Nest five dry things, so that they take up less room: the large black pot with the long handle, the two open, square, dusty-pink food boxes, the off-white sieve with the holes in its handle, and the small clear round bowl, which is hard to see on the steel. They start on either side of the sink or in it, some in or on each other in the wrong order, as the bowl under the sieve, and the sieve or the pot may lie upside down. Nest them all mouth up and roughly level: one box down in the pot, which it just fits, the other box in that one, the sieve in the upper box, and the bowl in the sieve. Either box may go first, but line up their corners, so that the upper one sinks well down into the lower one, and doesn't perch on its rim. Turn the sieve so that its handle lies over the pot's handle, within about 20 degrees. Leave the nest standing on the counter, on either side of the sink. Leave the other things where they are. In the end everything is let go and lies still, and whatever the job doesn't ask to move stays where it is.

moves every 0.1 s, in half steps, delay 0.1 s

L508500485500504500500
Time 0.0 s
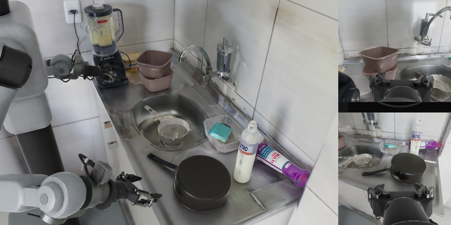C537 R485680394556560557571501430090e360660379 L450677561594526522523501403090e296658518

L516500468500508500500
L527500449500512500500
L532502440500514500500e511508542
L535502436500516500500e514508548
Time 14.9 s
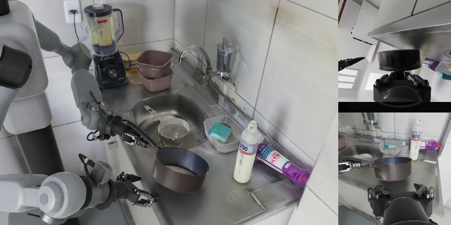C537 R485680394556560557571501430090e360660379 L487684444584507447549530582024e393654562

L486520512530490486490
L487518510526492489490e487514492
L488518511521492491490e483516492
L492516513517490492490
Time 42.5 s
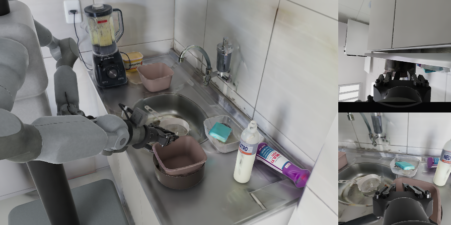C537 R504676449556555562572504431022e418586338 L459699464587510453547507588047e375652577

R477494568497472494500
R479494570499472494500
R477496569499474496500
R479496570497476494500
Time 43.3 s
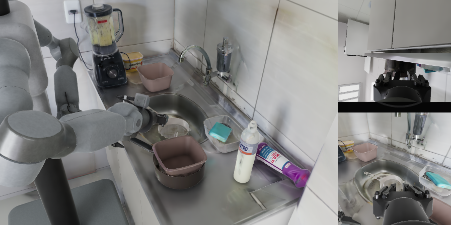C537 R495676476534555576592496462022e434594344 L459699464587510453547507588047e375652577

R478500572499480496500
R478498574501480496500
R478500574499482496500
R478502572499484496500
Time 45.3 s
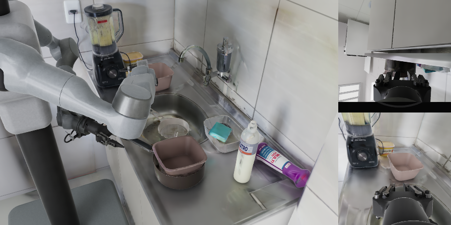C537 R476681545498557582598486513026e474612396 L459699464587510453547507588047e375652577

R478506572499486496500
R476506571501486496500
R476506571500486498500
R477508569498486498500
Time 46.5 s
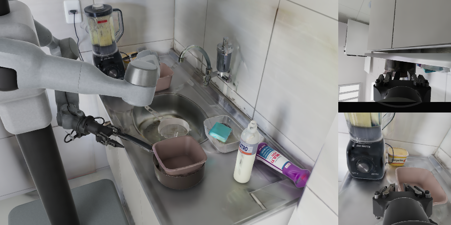C537 R466684577483559579593483533026e478613430 L459699464587510453547507588047e375652577

R493502521500496500500
R494502517
R498502514500496498500
R494502511
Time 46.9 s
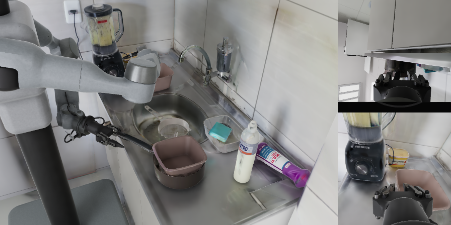C537 R466684581481559578592483535026e477613433 L459699464587510453547507588047e375652577

R496502512
R497502510500498500500
R497502510
R497502508498498500500
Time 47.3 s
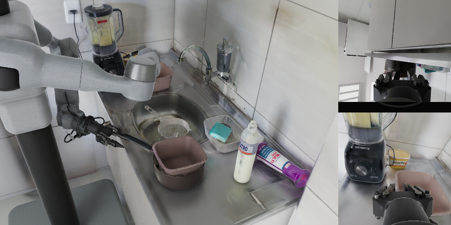C537 R465685583480559578591482536026e477613436 L459699464587510453547507588047e375652577

R496502503
hold
hold
hold
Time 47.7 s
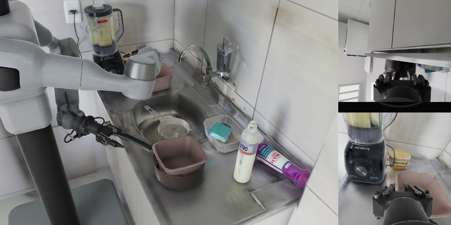C537 R465685584480560578591482537026e477613437 L459699464587510453547507588047e375652577

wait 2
R502512500
R504524503500502500500
R504532503
R500532502
R502526502
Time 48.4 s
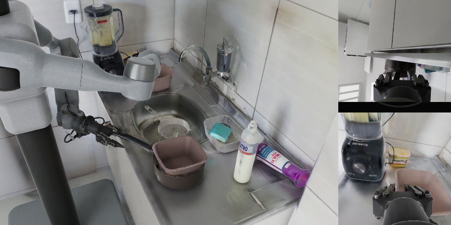C537 R466689584480560578591482536026e476614438 L459699464587510453547507588047e375652577

R500518502
R498514502
R498514502
R498514500
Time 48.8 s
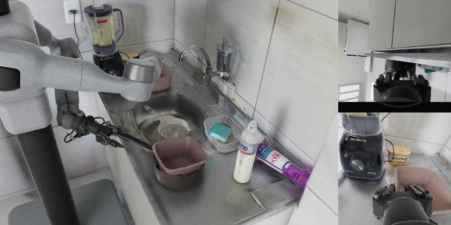C537 R466692585481560578591482536026e475616439 L459699464587510453547507588047e375652577

R498514500
R498514500e494518499
R500514500e494520499
R500508502
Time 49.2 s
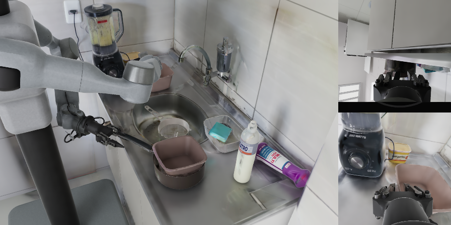C537 R466694585481560578591482537026e475618440 L459699464587510453547507588047e375652577

R500504502500502500474
R496500501500500500474
R496500501500500500485
R494502499
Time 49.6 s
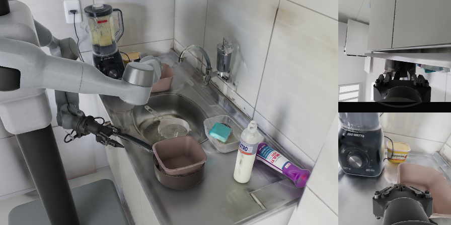C537 R467695585481560578592482536004e474619439 L459699464587510453547507588047e375652577

R494502499
R494502499
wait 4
R499488496
R499476490
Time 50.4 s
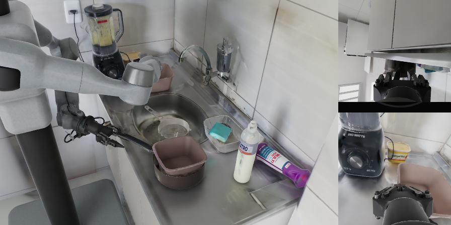C537 R466695585481560578592482536004e475619439 L459699464587510453547507588047e375652577

R502458486
R508442487
R510432489
R510432487
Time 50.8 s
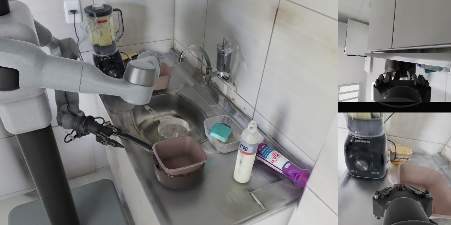C537 R464689581480561577592484537004e476616436 L459699464587510453547507588047e375652577

R511456493
R512476502
R508490503
R508490503
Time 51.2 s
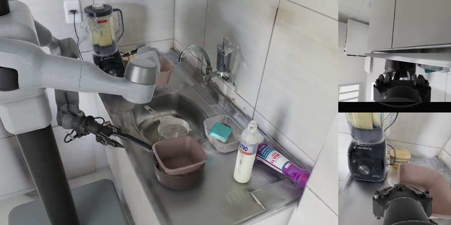C537 R465683580480561577592483537004e477613433 L459699464587510453547507588047e375652577

R508490503
R506492503
R504494503
hold
hold
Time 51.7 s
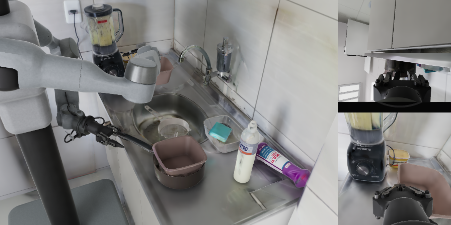C537 R466682580481560578592482536004e478612432 L459699464587510453547507588047e375652577

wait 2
R502498484
R507494467
R511490445
R513488431500498500497
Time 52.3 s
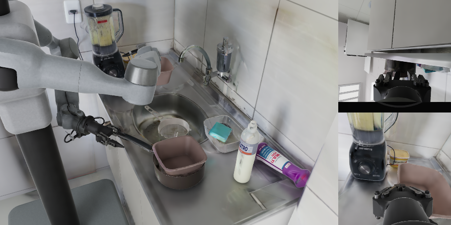C537 R466680576481560578592482536004e478612428 L459699464587510453547507588047e375652577

R514490425
R518490426
R516490425498498498497
R514488425
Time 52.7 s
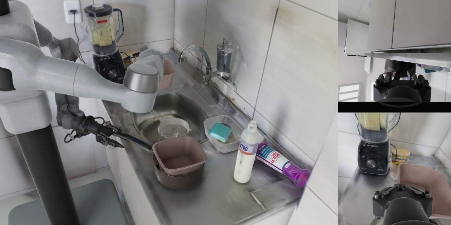C537 R468677562480560578591482537004e479608415 L459699464587510453547507588047e375652577

R514488425
R514490425
R514490425498498500497
R514490425
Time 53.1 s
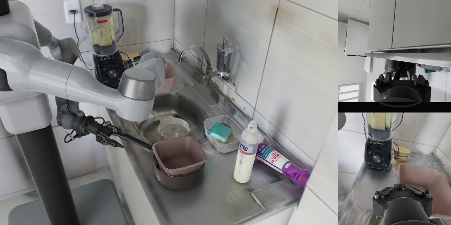C537 R470675548479560577590482539004e477605401 L459699464587510453547507588047e375652577

R516488427
R516490425
R516490425498500500497
R516492425
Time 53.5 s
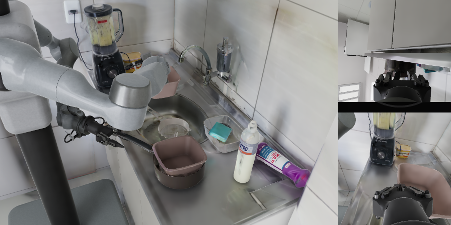C537 R473672534478560577590482539004e474601388 L459699464587510453547507588047e375652577

R514490427498498500497
R514492425
R518492426
R516494425
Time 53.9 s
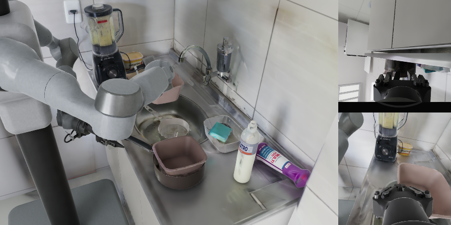C537 R475669520477561576589482541004e468598377 L459699464587510453547507588047e375652577

R514494425
R514494425498500498497
R516496425
R516496427
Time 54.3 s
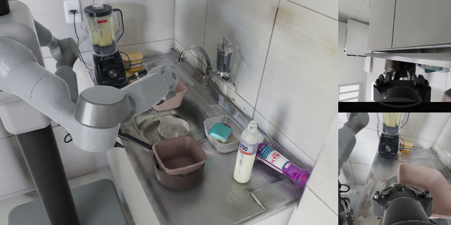C537 R478668505477561576589481542004e461596366 L459699464587510453547507588047e375652577

R516498425
R516498425
R516498425
R518498426498500500497
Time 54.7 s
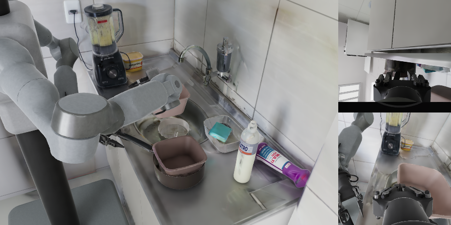C537 R480666493477561576589481542004e454595358 L459699464587510453547507588047e375652577

R520500424
R522500424
R520502424
R520502424498504498497
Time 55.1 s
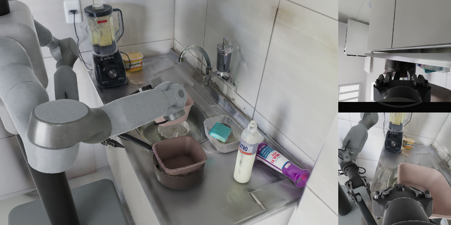C537 R482665478476562575588481543004e446594351 L459699464587510453547507588047e375652577

R520502424
R518502424
R520502424
R520502424498502500497
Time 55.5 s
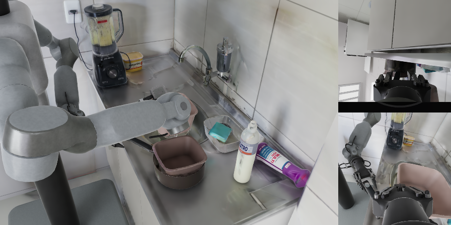C537 R485665462477562575588481543004e437593345 L459699464587510453547507588047e375652577

R520502426
R520500426
R514500453
R514500459498502500497
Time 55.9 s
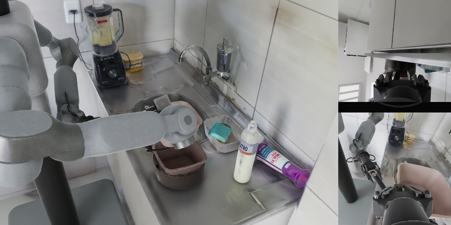C537 R488665448478563575588481543004e431593342 L459699464587510453547507588047e375652577

R510500457
R514502453
R508502473
R507500479
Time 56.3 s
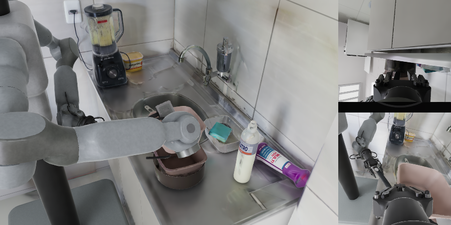C537 R490665441478563574588481543004e429592341 L459699464587510453547507588047e375652577

R505500476
R507502475
R505502478
R504500482
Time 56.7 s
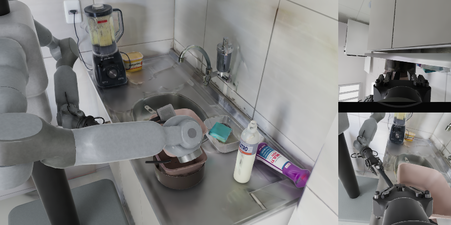C537 R491665437478563574588481543004e428592341 L459699464587510453547507588047e375652577

R504500486
R504502488498500498497
R504502486
R504500486
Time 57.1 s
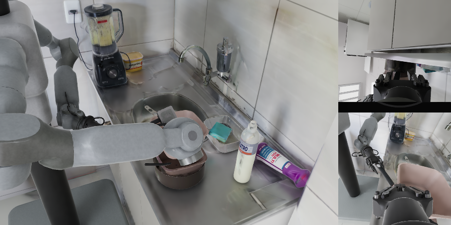C537 R491665435478564574588480543004e427592341 L459699464587510453547507588047e375652577

R504500488
R501500494
hold
hold
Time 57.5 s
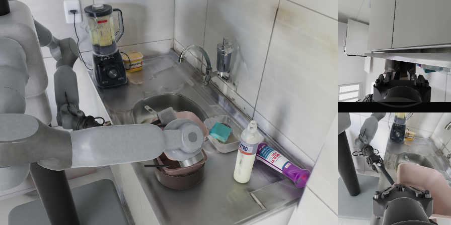C537 R492665433478564574588480543004e427592340 L459699464587510453547507588047e375652577

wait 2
R503516496499500504497
R503530496497498504497
R501552496
R500554500
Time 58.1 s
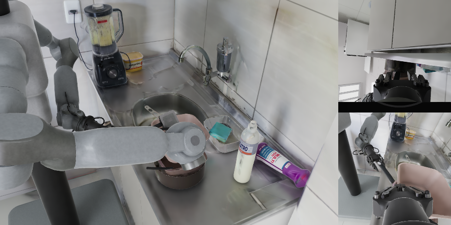C537 R492668433478564574588481544004e428592341 L459699464587510453547507588047e375652577

R496544497
R496536497
R498534500
R498532500
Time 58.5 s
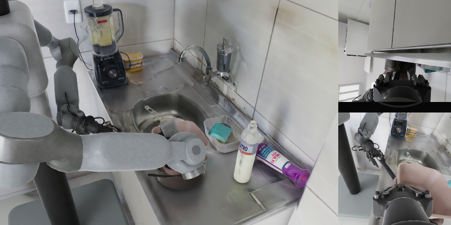C537 R492676433477564573588481544004e431593342 L459699464587510453547507588047e375652577

R498526500
R498520498
R498518498
R498516500
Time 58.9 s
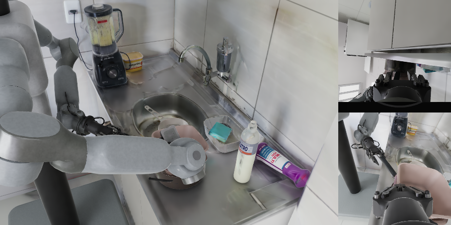C537 R492680433477564573588481544004e433593343 L459699464587510453547507588047e375652577

R498516500
R498516500
R498516498
R498512498
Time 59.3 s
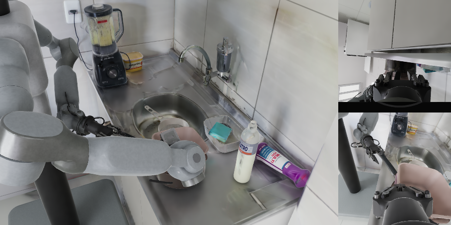C537 R492682433477564573588481544004e433593343 L459699464587510453547507588047e375652577

R498508500
R500506500
R498506500
R498504500
R498504500
hold
R500502500500500502519
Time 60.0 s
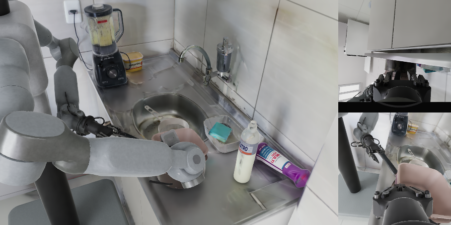C537 R492683432477564573588482544004e434593344 L459699464587510453547507588047e375652577

R500502500500500502519
R500502498500500502515
R498500498500500500505
hold
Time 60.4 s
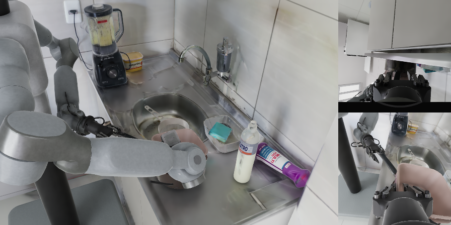C537 R492683432477564573588482544021e434593344 L459699464587510453547507588047e375652577

hold
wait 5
R498484500
R496468497
R496448499
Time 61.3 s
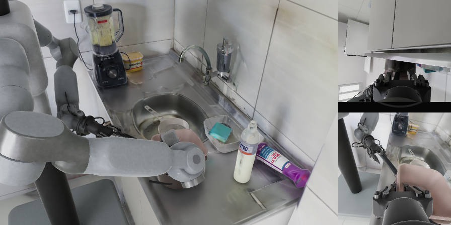C537 R491683432476564573588483544021e434593344 L459699464587510453547507588047e375652577

R494438501
R495456524497500496500
R496478544493498493500
R492492561493496491500
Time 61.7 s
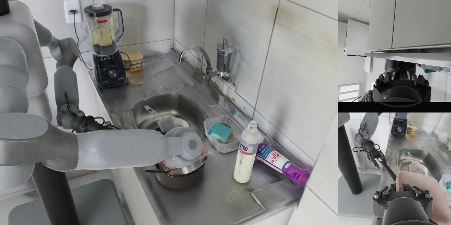C537 R490674434477566571588483544021e429592341 L459699464587510453547507588047e375652577

R493500570493496489500
R490504571493496491500
R490502571491494491500
R492504572491494491500
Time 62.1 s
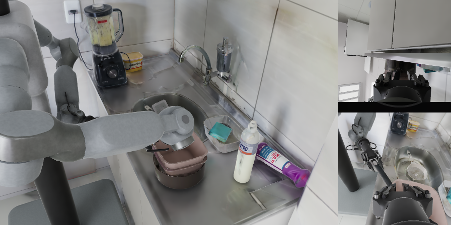C537 R489674445481571568587480546021e432593343 L459699464587510453547507588047e375652577

R492504574491494491500
R493510570491494491500
R493510570491496491500
R493516566491496491500
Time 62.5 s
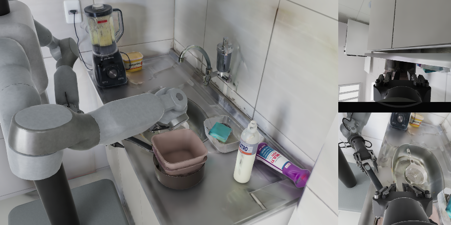C537 R489676459484577562584478549021e439593347 L459699464587510453547507588047e375652577

R493518566491494491500
R494526560489496490500
R494530558489496492500
R493536556489494494500
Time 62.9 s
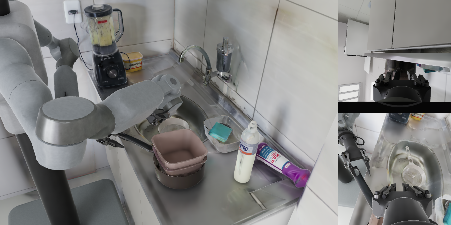C537 R489681472490583555582476552021e450594355 L459699464587510453547507588047e375652577

R497540554487496492500
R499546550487498492500
R498548548487496492500
R500554544487496492500
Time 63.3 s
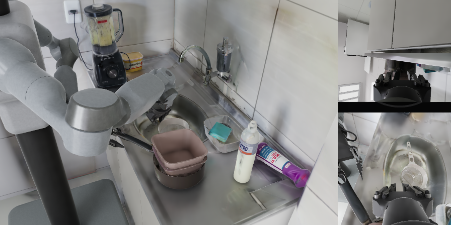C537 R489687481494587548580476555021e459595363 L459699464587510453547507588047e375652577

R500556544487496492500
R501560540487498494505
R501560540487498494505
R501536526490498497500
